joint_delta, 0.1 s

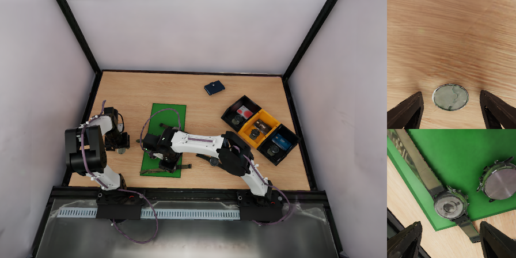R joints 71 125 101 -67 0 3, 135 90 56, 0 -1 -100, 93 -37 0, 60. L joints 11 91 45 -45 0 -1, 231 346 16, -1 0 -100, 19 -98 0, 59. Camera -203 19 972, 50 -2 -87, 1 -100 3

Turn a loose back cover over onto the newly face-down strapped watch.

R500500500500500500501 L502500481516501503499
